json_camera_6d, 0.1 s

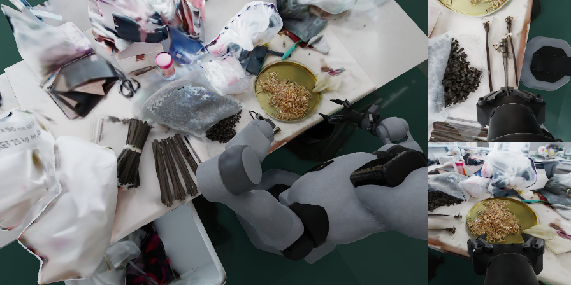R 527 -170 1181, -59 -42 69, 68 -72 14, 90. L 149 35 1119, 0 22 97, 68 71 -17, 5. Camera 1218, 0 -23 -97
{"right": {"position": [0.527, -0.170, 1.181], "rotation": [-0.437, -0.553, -0.709, 0.678, -0.721, 0.144], "gripper": 0.090}, "left": {"position": [0.149, 0.035, 1.119], "rotation": [0.730, -0.667, 0.150, 0.684, 0.711, -0.166], "gripper": 0.005}}

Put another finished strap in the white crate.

{"right": {"position": [0.527, -0.170, 1.181], "rotation": [-0.437, -0.553, -0.709, 0.678, -0.721, 0.144], "gripper": 0.090}, "left": {"position": [0.106, 0.095, 1.106], "rotation": [0.741, -0.653, 0.154, 0.671, 0.720, -0.175], "gripper": 0.000}}
